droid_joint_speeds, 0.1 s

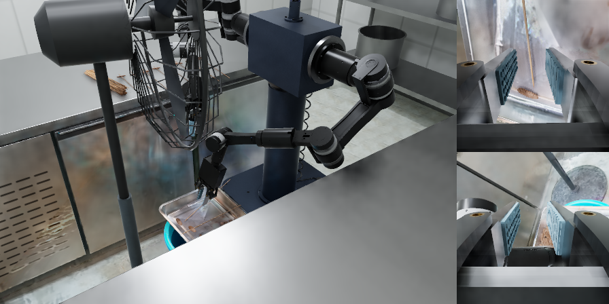R joints -9 29 -120 82 33 51, 417 -30 742, 40 68 -61, 31 -73 -61, 28. L joints 34 93 -55 125 -56 -79, 401 -25 407, 20 -22 -96, -22 94 -26, 29. Camera 1024 1099 1522, -46 -69 -56, -83 56 0

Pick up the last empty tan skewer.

[0.00, 0.00, 0.00, 0.00, 0.00, 0.00, 0.65, -0.02, 0.03, 0.20, -0.40, 0.11, 0.25, 0.65]
